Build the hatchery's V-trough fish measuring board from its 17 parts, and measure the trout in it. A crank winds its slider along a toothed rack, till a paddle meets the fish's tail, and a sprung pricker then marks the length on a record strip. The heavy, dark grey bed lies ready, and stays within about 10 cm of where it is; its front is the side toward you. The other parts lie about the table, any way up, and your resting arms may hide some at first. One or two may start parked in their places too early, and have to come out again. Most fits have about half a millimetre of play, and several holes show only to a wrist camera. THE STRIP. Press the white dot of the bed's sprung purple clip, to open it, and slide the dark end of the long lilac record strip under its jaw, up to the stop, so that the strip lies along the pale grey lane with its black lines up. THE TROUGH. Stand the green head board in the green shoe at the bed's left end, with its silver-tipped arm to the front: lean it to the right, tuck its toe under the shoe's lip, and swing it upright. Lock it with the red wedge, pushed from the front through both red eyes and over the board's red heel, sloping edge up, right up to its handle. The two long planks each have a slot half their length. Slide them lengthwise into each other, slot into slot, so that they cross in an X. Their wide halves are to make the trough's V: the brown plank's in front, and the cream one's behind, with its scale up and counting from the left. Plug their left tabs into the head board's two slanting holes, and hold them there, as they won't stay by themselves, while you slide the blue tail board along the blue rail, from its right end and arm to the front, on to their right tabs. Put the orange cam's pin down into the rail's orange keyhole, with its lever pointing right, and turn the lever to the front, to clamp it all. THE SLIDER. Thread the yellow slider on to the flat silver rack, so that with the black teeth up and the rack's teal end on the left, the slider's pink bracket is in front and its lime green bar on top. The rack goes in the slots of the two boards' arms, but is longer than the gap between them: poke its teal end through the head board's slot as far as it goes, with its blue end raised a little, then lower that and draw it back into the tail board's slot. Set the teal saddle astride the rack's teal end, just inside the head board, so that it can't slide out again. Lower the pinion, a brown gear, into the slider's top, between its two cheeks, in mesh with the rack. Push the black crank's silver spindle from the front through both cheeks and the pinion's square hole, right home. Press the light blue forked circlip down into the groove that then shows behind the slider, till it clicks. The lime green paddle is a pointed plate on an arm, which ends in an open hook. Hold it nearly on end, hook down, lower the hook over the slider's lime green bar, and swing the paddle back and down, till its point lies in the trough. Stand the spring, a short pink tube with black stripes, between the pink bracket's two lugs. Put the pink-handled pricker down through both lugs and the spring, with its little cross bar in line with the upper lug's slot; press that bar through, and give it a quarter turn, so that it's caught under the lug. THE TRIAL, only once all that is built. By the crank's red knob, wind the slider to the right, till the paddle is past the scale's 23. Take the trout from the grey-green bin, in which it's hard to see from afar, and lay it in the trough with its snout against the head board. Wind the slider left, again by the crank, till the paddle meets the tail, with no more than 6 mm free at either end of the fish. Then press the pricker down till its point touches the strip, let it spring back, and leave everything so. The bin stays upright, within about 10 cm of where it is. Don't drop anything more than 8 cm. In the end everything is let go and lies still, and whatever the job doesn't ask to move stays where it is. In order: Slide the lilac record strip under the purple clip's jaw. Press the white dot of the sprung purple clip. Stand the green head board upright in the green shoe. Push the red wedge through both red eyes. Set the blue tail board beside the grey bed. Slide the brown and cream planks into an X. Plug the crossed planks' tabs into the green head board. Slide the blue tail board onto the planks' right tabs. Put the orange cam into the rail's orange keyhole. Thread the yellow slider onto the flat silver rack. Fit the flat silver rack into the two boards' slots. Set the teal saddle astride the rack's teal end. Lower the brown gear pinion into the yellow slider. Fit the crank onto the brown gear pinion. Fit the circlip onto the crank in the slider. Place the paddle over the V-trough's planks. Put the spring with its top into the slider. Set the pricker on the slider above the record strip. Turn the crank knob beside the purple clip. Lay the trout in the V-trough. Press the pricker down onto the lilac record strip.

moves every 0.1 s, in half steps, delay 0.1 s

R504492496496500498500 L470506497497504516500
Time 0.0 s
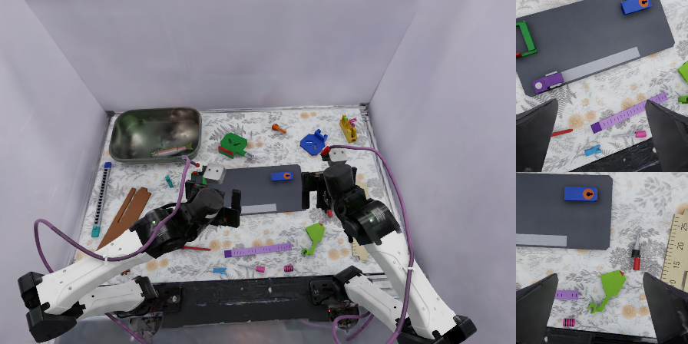C561 R545681335489566574599502513094 L479682324530560574595484474094

R510482492494502496500 L442514493495506532500
R524456499492508492500 L414512490492508544500
R536422508494512490500 L398502491492510550500
R536428512496512490500 L418490492494510536500
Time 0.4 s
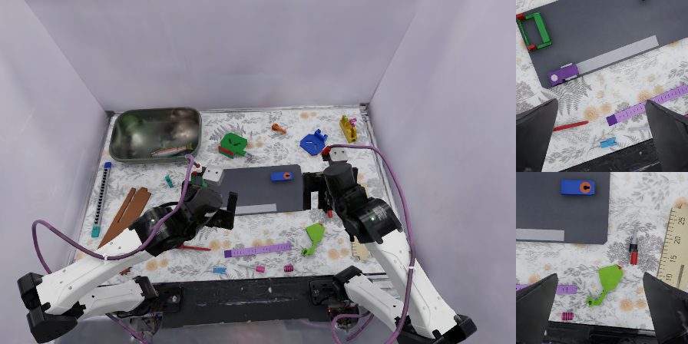C561 R546679334491569572599501511094 L472686323523566571596496474094

R547436520499516486500 L426478489497510530500
R557448523499520482500 L433476485497512528500
R568434535503526480500 L427474485495512530500
R576432546509532480500 L419474482492512534500
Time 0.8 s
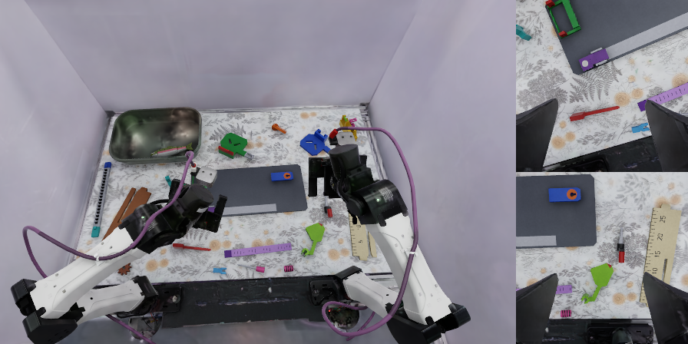C561 R551671339500572569600496503094 L462686322513572568595510470094

R582440548511534478500 L413474478490512536500
R576454540511530478500 L421476474491512532500
R578456542515532477500 L417476468486514533500
R578458542519532477500 L415476466484514533500
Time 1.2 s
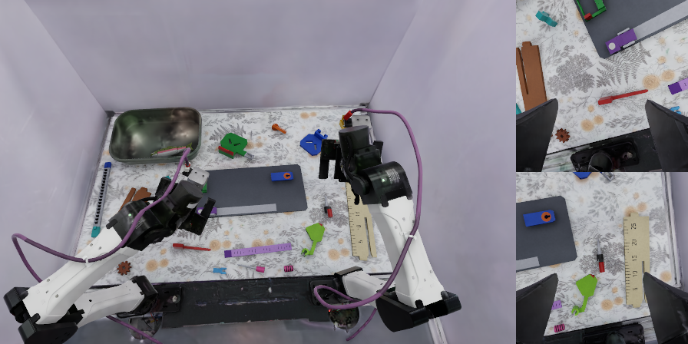C561 R561665347516570570599489488094 L451685320504577564591523466094

R570458539519528479500 L425476469487512529500
R566456541525528481500 L431474471489510526500
R558454541527526481500 L441474471491510522500
R552454538529524483500 L447472476493508518500
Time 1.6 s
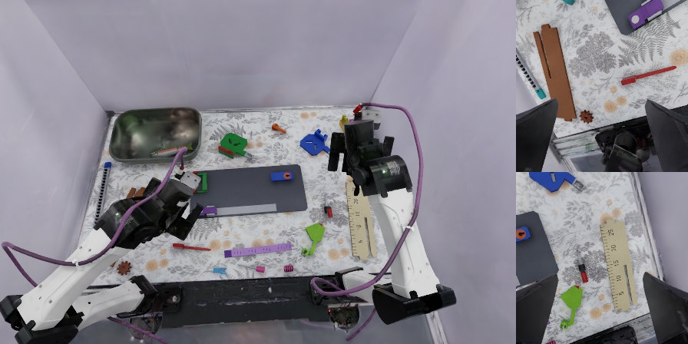C561 R569664351531566569595481475094 L441683316496581558586533461094

R548462534525522483500 L453474480493506514500
R537472528519518487500 L465478486496504510500
R535482522515516489500 L476482491498504506500
R531486517513514489500 L488484493
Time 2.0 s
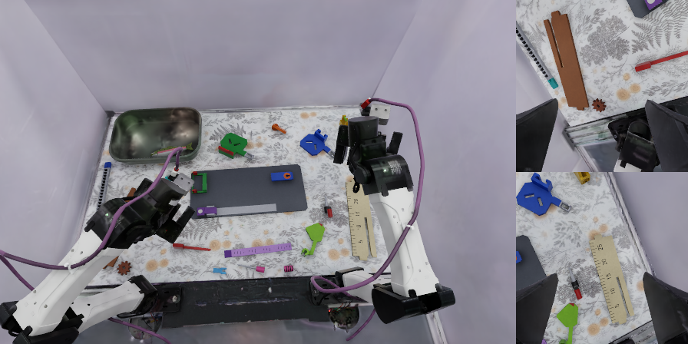C561 R574661354540558571592479466094 L436681314491583555583537458094

R533490516513514489500 L492486496
R531490513513514489500 L494484496
R534486512515514489500 L494484498
R532484509514514491500 L496486498
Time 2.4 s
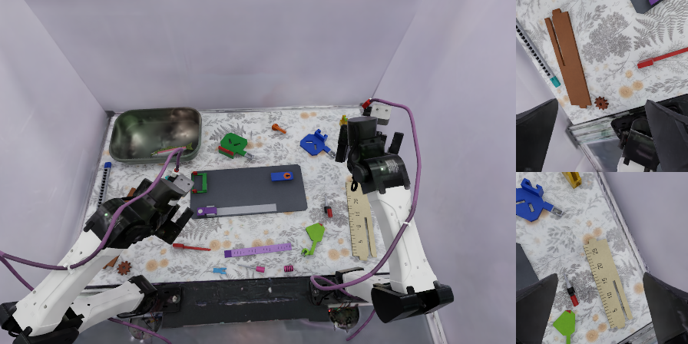C561 R577663356545556569589477462094 L435681313491583555582537457094

R528478507514512493500 L496492498
R522474505514510493500
R518472503512508495500
R516476503512506495500
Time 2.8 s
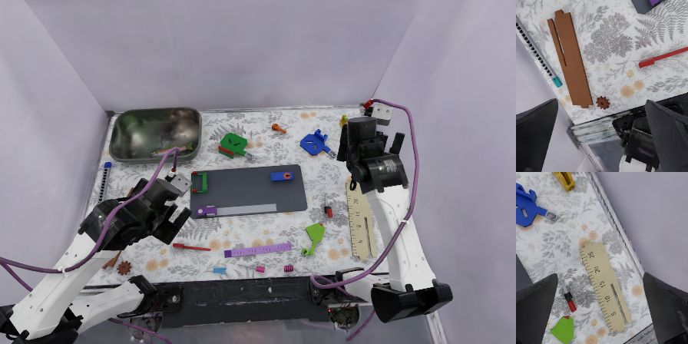C561 R579663357548555569588475459094 L434679313492583556582537456094

R514476501510506494500
R514476501510506494500
R512478501508504496500
R508484500506504498500
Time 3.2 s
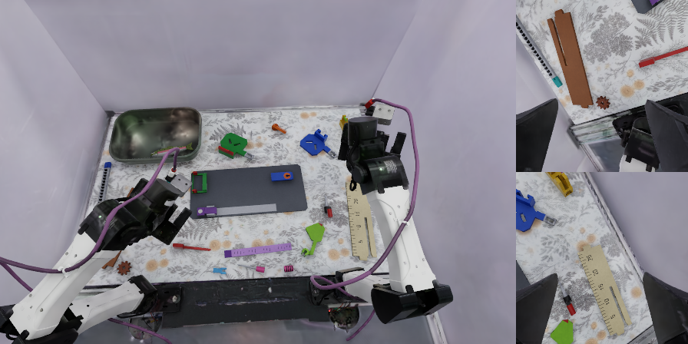C561 R580662357550552569587475457094 L434679313492583555582537456094

R504490500
R500494502
R498496502
R498496502
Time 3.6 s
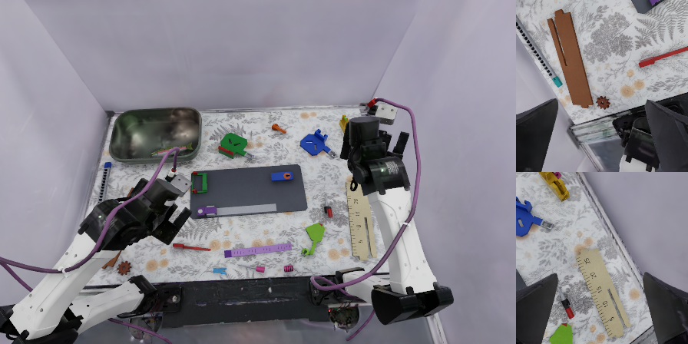C561 R581661357551550569586475455094 L434679313492583555582537456094

R498496502
R498496502
R498496502
hold
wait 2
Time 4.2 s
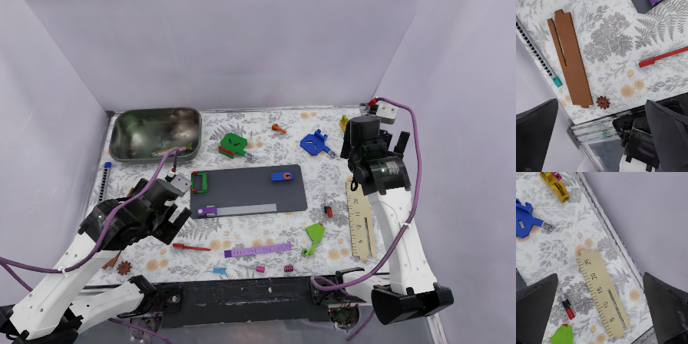C561 R581660357551550570586476455094 L434679313492583555582537456094

R498504500
R498504500
R478512505492486498460
R455520510484474495460
R433536513474462493460
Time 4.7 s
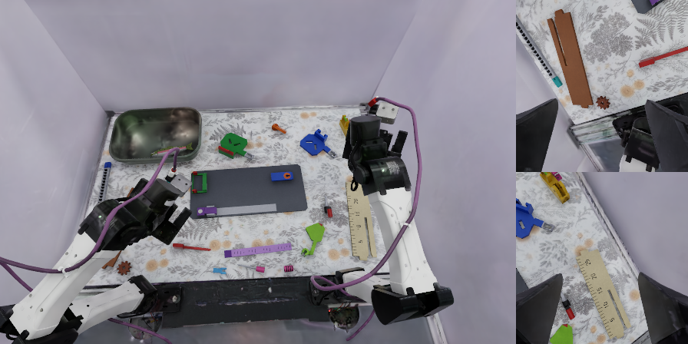C561 R581660357551550570586475455069 L434679313492583555582537456094

R417552514468454493480
R414564506464452490485
R414570500462450490494
R438556493470464493500
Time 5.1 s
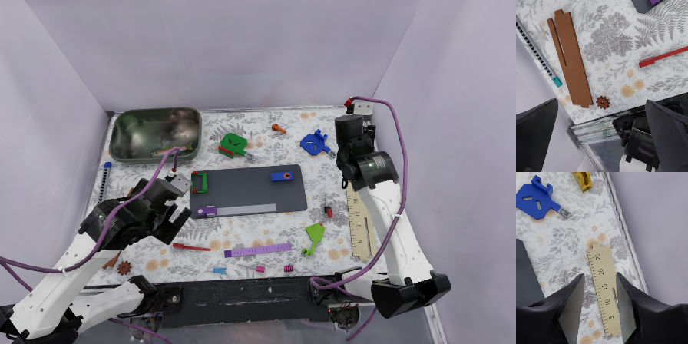C561 R570665360539556573592469475037 L434679313492583555582537456094

R438564489468462491500
R437572483466460488500
R447564484470466491500
R441576479466464488500
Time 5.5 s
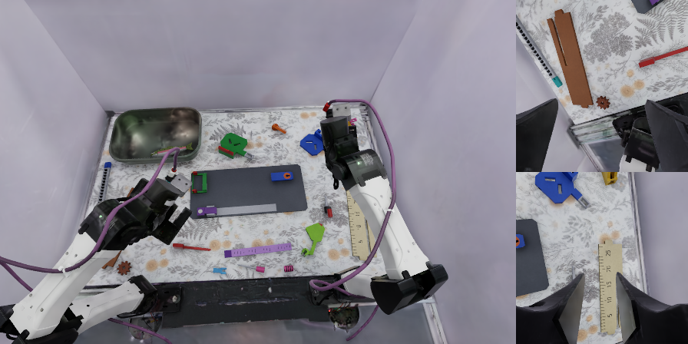C561 R560670360528562573593465494036 L434679313492583555582537456094

R439580475466462488500
R451570476470468489500
R443576469468462489500
R441578467467460486500
